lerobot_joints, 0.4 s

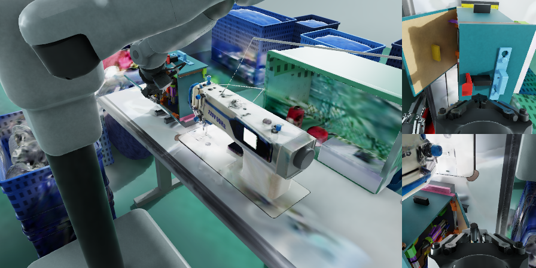R joints 45 68 -101 127 -94 27 -27, 334 102 179, 31 50 -81, -94 1 -35, 14. L joints -79 -34 127 -98 122 -2 -50, 480 238 303, 15 -50 -85, 99 7 13, 0. Camera -124 -763 711, 50 65 -58, 80 -61 0
{"right_j1.pos": 45.3, "right_j2.pos": 68.1, "right_j3.pos": -101.4, "right_j4.pos": 126.6, "right_j5.pos": -94.4, "right_j6.pos": 26.5, "right_j7.pos": -27.2, "right_grip.pos": 16, "left_j1.pos": -78.8, "left_j2.pos": -34.1, "left_j3.pos": 127.4, "left_j4.pos": -97.8, "left_j5.pos": 121.6, "left_j6.pos": -2.1, "left_j7.pos": -50.0, "left_grip.pos": 0}

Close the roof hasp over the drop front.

{"right_j1.pos": 50.1, "right_j2.pos": 66.9, "right_j3.pos": -101.1, "right_j4.pos": 122.9, "right_j5.pos": -94.6, "right_j6.pos": 26.2, "right_j7.pos": -19.3, "right_grip.pos": 8, "left_j1.pos": -78.8, "left_j2.pos": -34.1, "left_j3.pos": 127.4, "left_j4.pos": -97.8, "left_j5.pos": 121.6, "left_j6.pos": -2.1, "left_j7.pos": -50.0, "left_grip.pos": 0}
